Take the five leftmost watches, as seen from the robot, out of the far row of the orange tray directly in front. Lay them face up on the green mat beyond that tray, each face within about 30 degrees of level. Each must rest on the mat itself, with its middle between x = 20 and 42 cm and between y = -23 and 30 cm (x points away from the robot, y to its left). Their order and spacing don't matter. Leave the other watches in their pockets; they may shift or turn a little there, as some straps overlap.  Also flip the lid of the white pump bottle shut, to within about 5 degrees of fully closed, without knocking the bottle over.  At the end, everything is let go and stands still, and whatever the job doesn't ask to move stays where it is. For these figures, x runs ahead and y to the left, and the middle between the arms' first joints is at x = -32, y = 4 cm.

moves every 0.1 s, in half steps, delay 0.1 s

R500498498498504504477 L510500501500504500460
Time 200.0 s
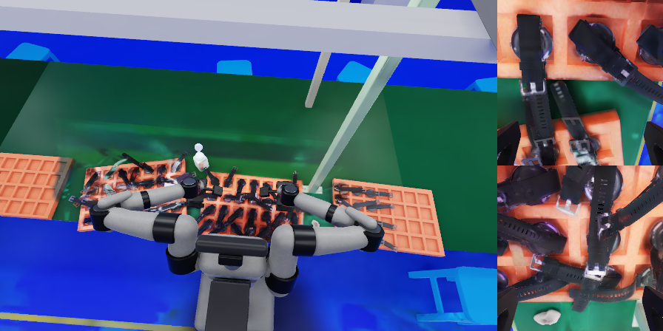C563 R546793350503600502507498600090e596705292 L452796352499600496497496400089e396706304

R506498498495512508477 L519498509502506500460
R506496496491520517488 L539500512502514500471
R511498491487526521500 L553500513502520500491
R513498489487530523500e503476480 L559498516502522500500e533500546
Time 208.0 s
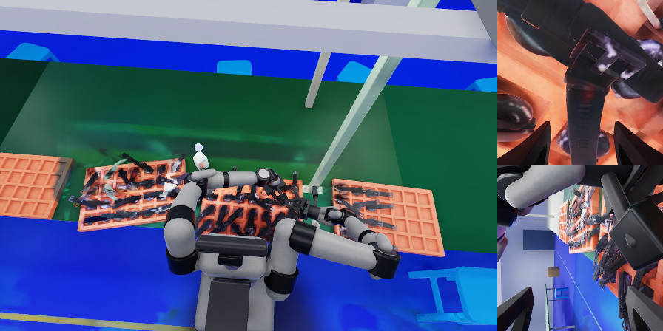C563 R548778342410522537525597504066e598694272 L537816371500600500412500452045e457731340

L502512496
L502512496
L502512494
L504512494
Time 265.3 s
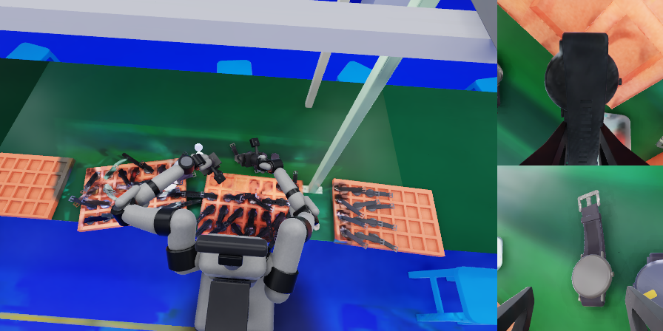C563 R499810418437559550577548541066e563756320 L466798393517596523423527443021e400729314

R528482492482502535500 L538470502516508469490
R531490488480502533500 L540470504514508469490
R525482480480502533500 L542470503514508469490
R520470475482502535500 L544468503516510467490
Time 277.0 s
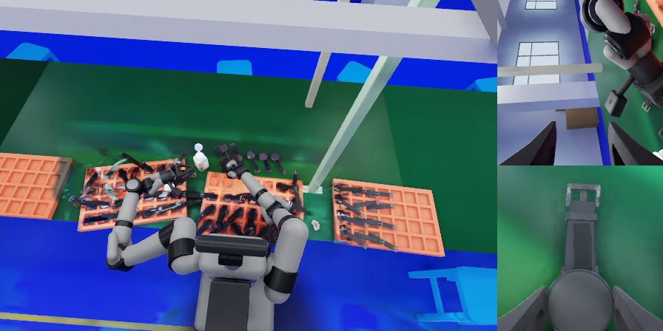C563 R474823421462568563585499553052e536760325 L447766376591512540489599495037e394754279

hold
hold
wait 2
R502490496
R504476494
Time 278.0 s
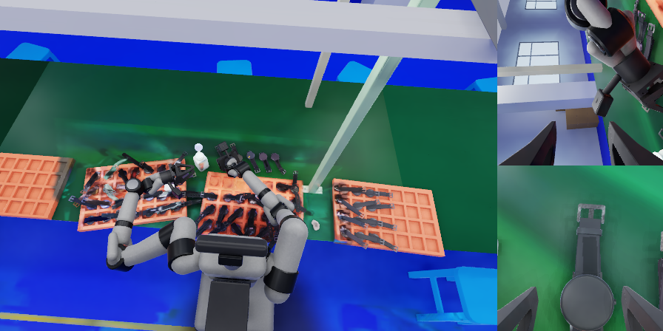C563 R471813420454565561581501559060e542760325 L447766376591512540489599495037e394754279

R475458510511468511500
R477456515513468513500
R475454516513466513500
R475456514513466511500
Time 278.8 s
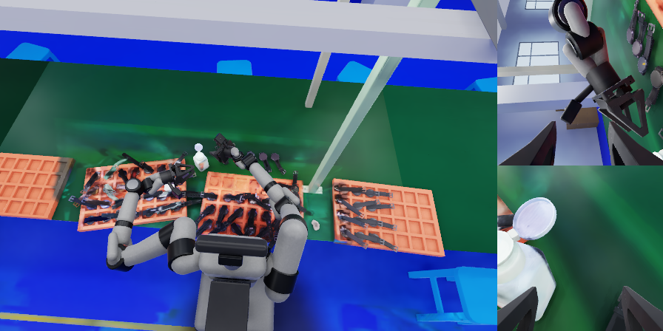C563 R460796423421546541546501589060e544753329 L447766376591512540489599495037e394754279

R486482503504490504500
R496494502
hold
R498496502
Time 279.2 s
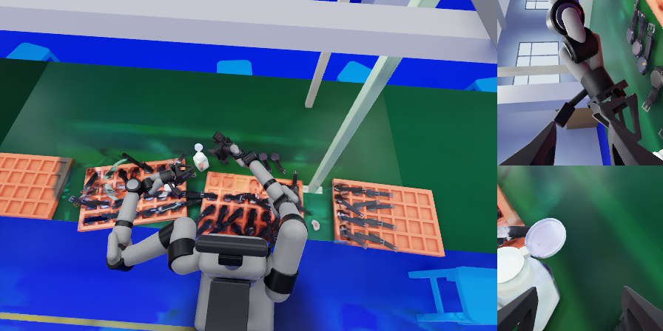C563 R459795423419544538543501590060e543751330 L447766376591512540489599495037e394754279

R498496502
R498496502
R498496502
hold
hold
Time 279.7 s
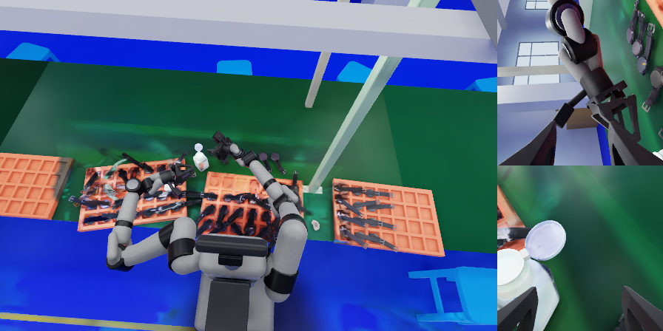C563 R459794423418544538542500591060e543751330 L447766376591512540489599495037e394754279

hold
R494506500500500502460
R488510503502500502460
R476518503502498504460
R468522504502498506475
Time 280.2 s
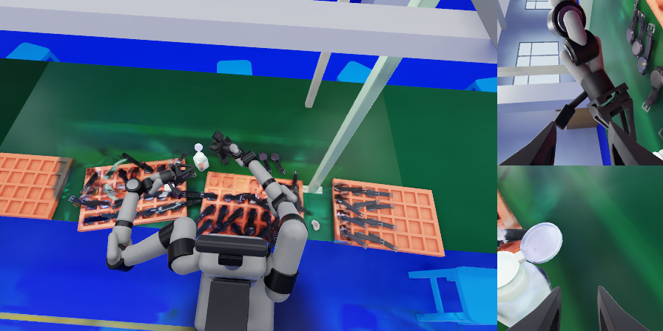C563 R457795425418542539542499591007e540751331 L447766376591512540489599495037e394754279

R466526502500498506494
R464524500500498508500
R464518500500498506500
R460516498500498506500
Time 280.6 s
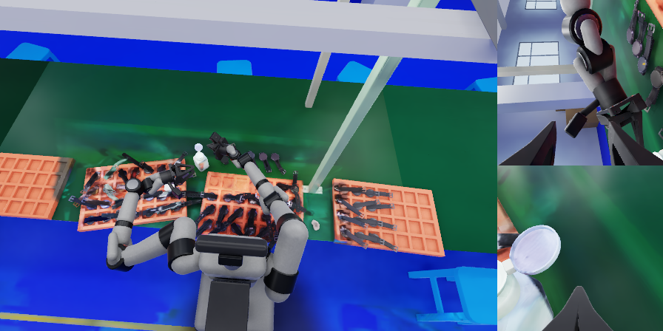C563 R452799426416539539542499591000e532750332 L447766376591512540489599495037e394754279

R454504495
R449496491
R460484494
R476476499
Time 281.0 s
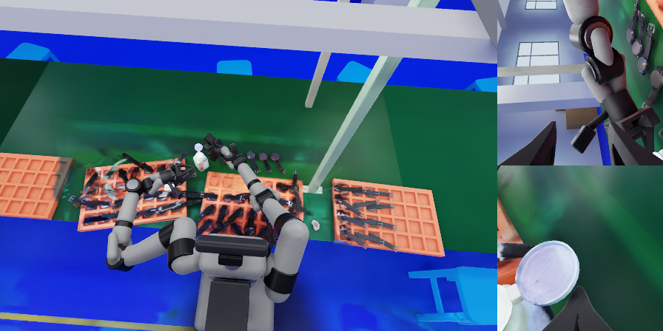C563 R444800426415537538541500591000e524748333 L447766376591512540489599495037e394754279

R492470498498500496500
R500462500498500494500
R514462495497502488500
R519470483495504484500
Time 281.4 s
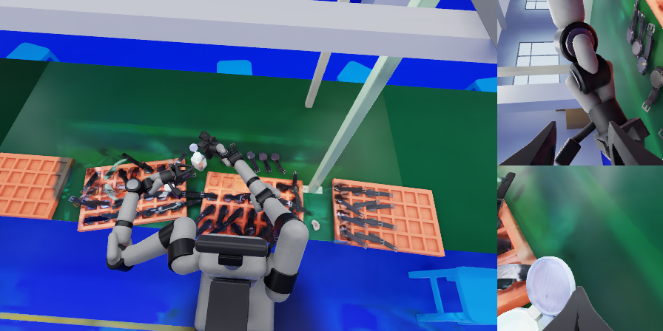C563 R441792424416540536540501592000e527747333 L447766376591512540489599495037e394754279

R518482467495502484500
R520492467495502486500
R518506475495502488500
R517512479496502492500
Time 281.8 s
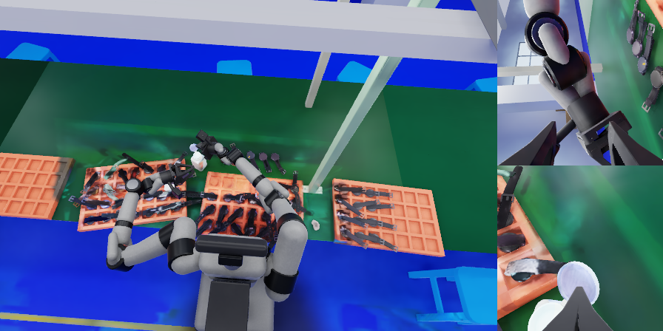C563 R442788418419548535540501592000e535747333 L447766376591512540489599495037e394754279

R513512479498502494500e519516491
R509512477498502494500
R509514481498502494500
R511518485498502494500
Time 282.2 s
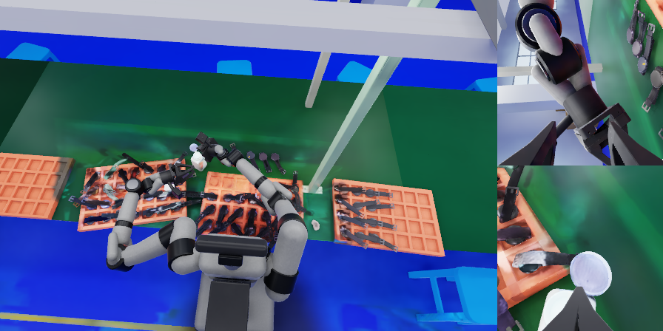C563 R443788415421550535540499592000e538749332 L447766376591512540489599495037e394754279

R509514491
R505514490
R507514488
R507516484
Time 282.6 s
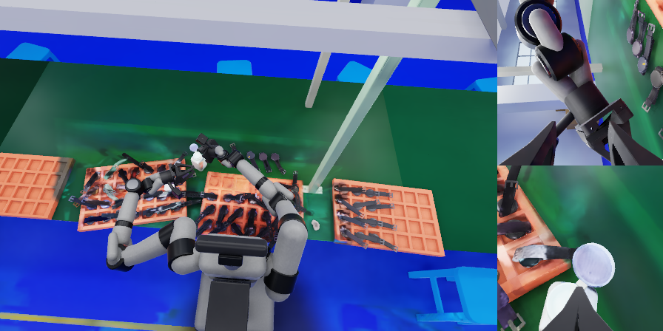C563 R443788414421551535540499592000e539749331 L447766376591512540489599495037e394754279

R507516488
R507516492
R506512494
R504510496
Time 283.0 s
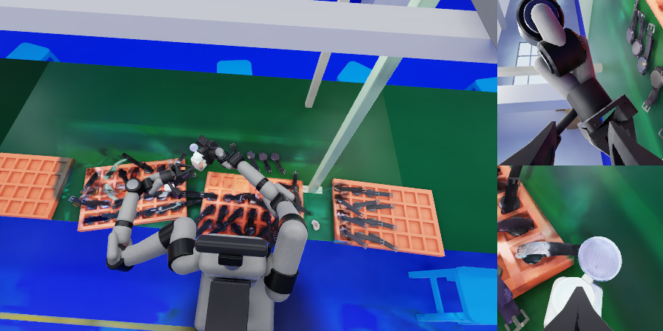C563 R444789412421551535540499592000e540750331 L447766376591512540489599495037e394754279

R504510496
R504510496
R504508496
R502504498
hold
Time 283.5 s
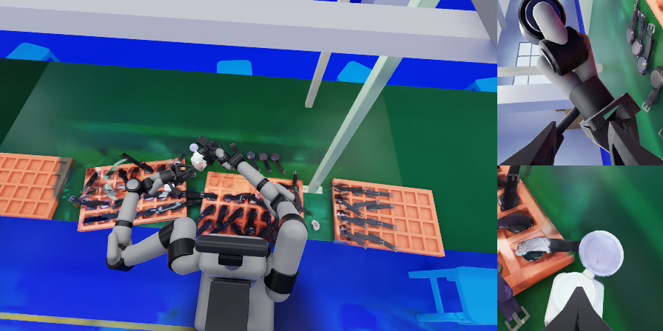C563 R444790412422552535541500591000e541750330 L447766376591512540489599495037e394754279

hold
hold
R512492493498500498530 L496502506494496498463
R523484489498500498530 L493506512488494499463
R543474485500500500523 L486516525476488497477
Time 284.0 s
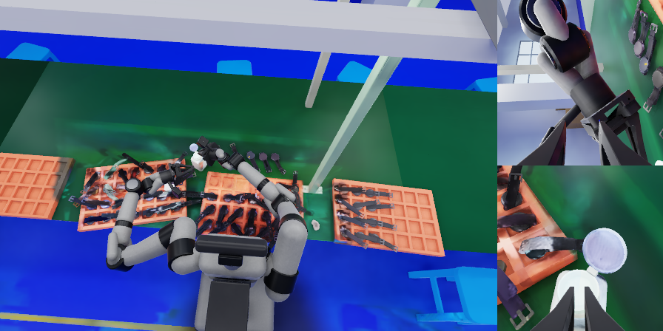C563 R446789410422552534540501592026e544750330 L447765377590512541490599492003e394753280

R559468482502500500505 L482522531468484496500
R567464480 L478524533464484496500
R569466480 L478526533464484498500
R567464482 L478526535464482498500
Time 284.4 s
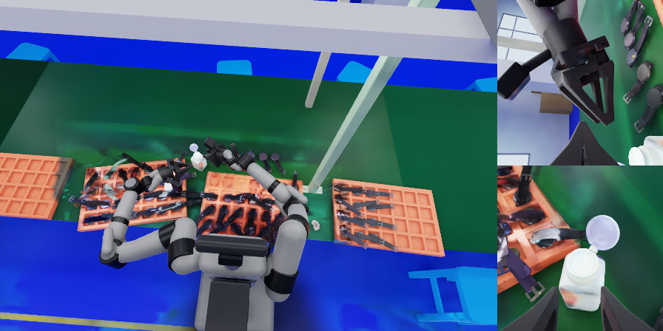C563 R455783405421552533540501592030e554750327 L443768383586518547496596471000e391747282

R567462482 L480524533464484496500
R556466491 L478528531462484496500
R544474495 L476524536462484498500
R524486499 L478512539466484498500
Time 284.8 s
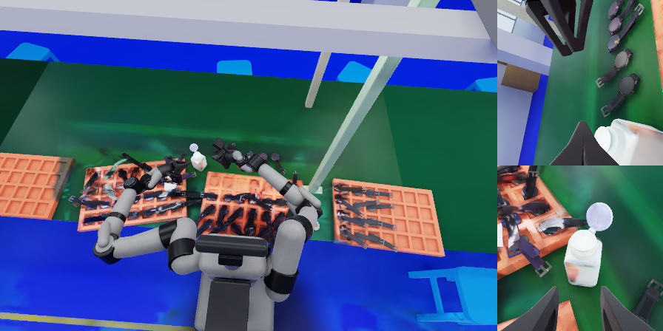C563 R465777400421552533539501592030e565747324 L439775389581528551505584446000e389740285

R512492505 L478512539466484498500
R504494506 L478514537466482496500
R502494506 L478512539466482496500
R502494506 L478510539468484496500
